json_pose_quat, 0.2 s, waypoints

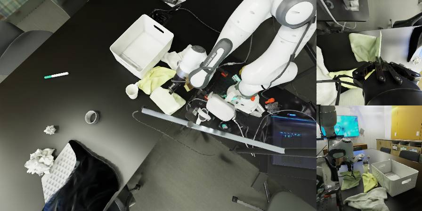R 350 295 165, 2 48 -88, 14 87 47, 9. Camera 203 616 1177, 15 -19 -97, -77 -63 0
{"arm": {"position": [0.350, 0.295, 0.165], "rotation": [0.007, -0.072, -0.967, -0.246], "gripper": 0.009}}

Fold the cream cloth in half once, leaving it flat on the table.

{"arm": {"position": [0.335, 0.239, 0.126], "rotation": [0.012, -0.073, -0.967, -0.245], "gripper": 0.000}}
